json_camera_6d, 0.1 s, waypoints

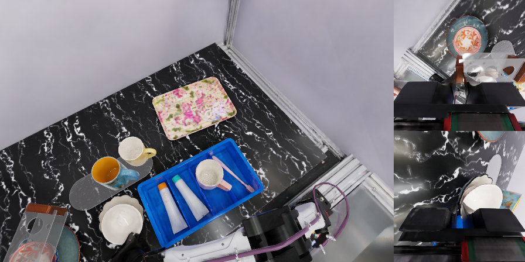R -197 322 637, -62 11 78, -46 -86 -24, 10. L -403 337 433, -34 37 86, 10 -90 43, 19. Camera 757, 0 -42 -91
{"right": {"position": [-0.197, 0.322, 0.637], "rotation": [-0.640, 0.503, -0.582, -0.455, -0.857, -0.241], "gripper": 0.010}, "left": {"position": [-0.403, 0.337, 0.433], "rotation": [-0.934, -0.235, -0.268, 0.103, -0.897, 0.430], "gripper": 0.019}}

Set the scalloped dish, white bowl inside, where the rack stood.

{"right": {"position": [-0.202, 0.336, 0.623], "rotation": [-0.597, 0.469, -0.650, -0.472, -0.861, -0.189], "gripper": 0.000}, "left": {"position": [-0.403, 0.336, 0.434], "rotation": [-0.936, -0.234, -0.263, 0.103, -0.897, 0.429], "gripper": 0.000}}
